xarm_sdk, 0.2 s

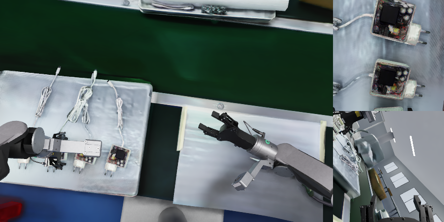R 355 -43 159, 31 92 22, 32 -33 89, 70. L 223 377 60, 0 0 -100, -100 -9 0, 69. Camera 193 56 981, 21 3 -98, 13 -99 0
right.set_servo_cartesian([354.9, -43.1, 158.7, 75.8, -23.5, 167.1])
right.set_gripper_position(846)
left.set_servo_cartesian([223.5, 377.3, 59.9, -179.8, -0.1, -84.8])
left.set_gripper_position(834)

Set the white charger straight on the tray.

right.set_servo_cartesian([354.9, -43.2, 158.6, 75.8, -23.5, 167.2])
right.set_gripper_position(850)
left.set_servo_cartesian([222.3, 377.9, 57.9, -179.8, -0.1, -84.8])
left.set_gripper_position(346)
